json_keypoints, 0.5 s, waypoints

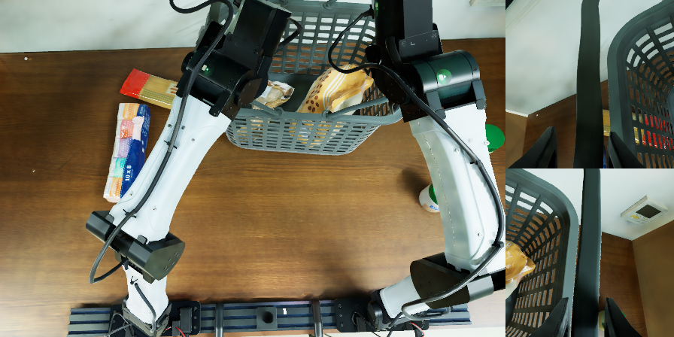R 430 -248 389, 72 -41 -57, -3 -83 56, 25. L 469 91 383, 81 30 -50, -7 -80 -59, 32. Camera 23 24 894, 36 0 -93, -2 -100 -1
{"right": {"points": [344.1, -199.5, 456.8, 431.0, -229.5, 376.5, 429.7, -266.8, 401.5]}, "left": {"points": [370.9, 55.5, 443.2, 466.8, 70.1, 367.9, 470.5, 111.9, 398.7]}}

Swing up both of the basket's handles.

{"right": {"points": [348.1, -198.2, 455.3, 435.8, -203.4, 358.9, 430.3, -289.9, 412.6]}, "left": {"points": [361.1, 64.0, 445.2, 456.0, 36.3, 358.4, 465.1, 133.5, 404.4]}}
